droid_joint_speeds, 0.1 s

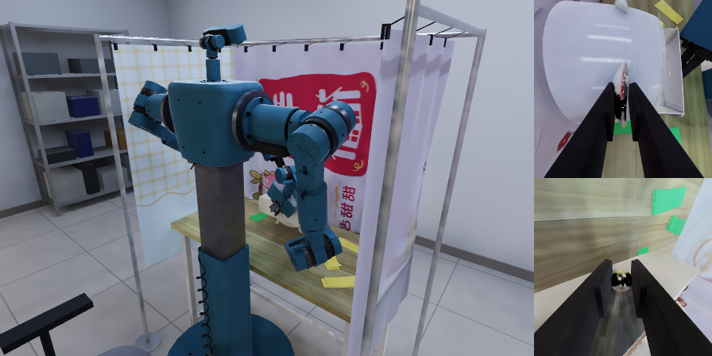R joints 108 -95 30 107 16 -83 71, 310 -1 133, 23 56 -79, 0 82 58, 18. L joints 34 94 -49 -87 -58 100 25, 464 75 266, 0 -53 -85, -100 -2 1, 12. Camera -692 -782 750, 72 60 -34, 64 -77 0

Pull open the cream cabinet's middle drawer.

[-0.01, 0.01, 0.03, 0.03, 0.12, -0.01, -0.03, 0.92, 0.00, 0.00, 0.00, 0.00, 0.00, 0.00, 0.00, 0.90]
